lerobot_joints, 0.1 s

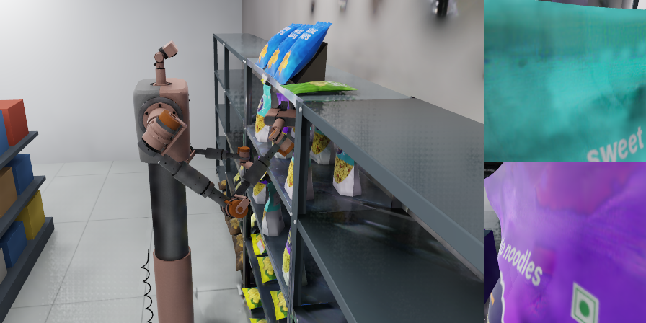R joints 140 -89 -113 -84 81 43 -43, 543 48 232, 40 90 16, 91 -41 2, 59. L joints -93 -80 114 -90 -103 38 89, 530 102 -138, 47 -88 1, -88 -47 6, 76. Camera 87 -1768 654, 13 93 -34, 99 -14 0
{"right_j1.pos": 139.8, "right_j2.pos": -89.1, "right_j3.pos": -113.4, "right_j4.pos": -84.0, "right_j5.pos": 80.6, "right_j6.pos": 43.4, "right_j7.pos": -43.0, "right_grip.pos": 76, "left_j1.pos": -93.4, "left_j2.pos": -79.8, "left_j3.pos": 114.0, "left_j4.pos": -89.7, "left_j5.pos": -102.8, "left_j6.pos": 38.1, "left_j7.pos": 89.2, "left_grip.pos": 97}

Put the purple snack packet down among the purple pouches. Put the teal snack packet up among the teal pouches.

{"right_j1.pos": 140.1, "right_j2.pos": -88.8, "right_j3.pos": -113.8, "right_j4.pos": -84.0, "right_j5.pos": 81.0, "right_j6.pos": 43.1, "right_j7.pos": -42.8, "right_grip.pos": 56, "left_j1.pos": -93.3, "left_j2.pos": -80.1, "left_j3.pos": 113.6, "left_j4.pos": -89.1, "left_j5.pos": -103.2, "left_j6.pos": 38.6, "left_j7.pos": 89.7, "left_grip.pos": 93}
